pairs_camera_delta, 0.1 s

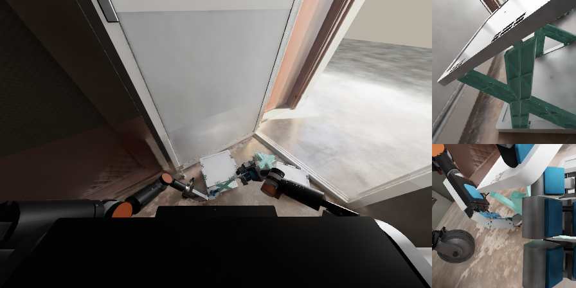R 142 218 847, -92 34 -20, -9 -67 -74, 0, tips -98 -74 130, -85 -90 120, -50 -86 89, -26 -102 85. L -115 281 887, 18 -63 75, 94 34 6, 143, tips -104 36 147, -155 201 129, -127 222 126, -94 234 127. Base. Camera 958, -1 -66 -75

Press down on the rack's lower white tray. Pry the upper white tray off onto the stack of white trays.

R: position x=-1 y=-6 z=-10 rotation rx=+0.3 ry=+2.2 rz=-1.7 thumb thumb_x=-1 thumb_y=+0 thumb_z=+0 index index_x=+0 index_y=+0 index_z=+0 middle middle_x=+0 middle_y=+0 middle_z=+0 ring ring_x=+0 ring_y=+0 ring_z=+1 | L: rotation rx=+0.0 ry=+0.0 rz=+0.0 grip=+1 thumb thumb_x=+0 thumb_y=+0 thumb_z=+0 index index_x=+0 index_y=+0 index_z=+0 middle middle_x=+0 middle_y=+0 middle_z=+0 ring ring_x=+0 ring_y=+1 ring_z=+0 | base forward=+0 left=+0 turn_left=+0.0
